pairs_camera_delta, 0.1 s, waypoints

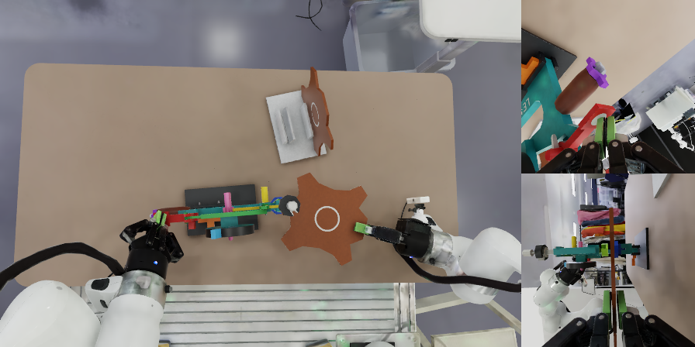R 243 134 919, -96 -26 -4, -7 8 99, 5. L -215 97 787, -5 -59 81, -77 -49 -40, 0. Camera 1020, 6 -8 -99

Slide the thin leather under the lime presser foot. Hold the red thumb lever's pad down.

R: position x=-23 y=-6 z=-2 rotation rx=+0.0 ry=-0.1 rz=+0.0 grip=-4 | L: position x=+0 y=+0 z=+0 rotation rx=+0.2 ry=+0.1 rz=+0.4
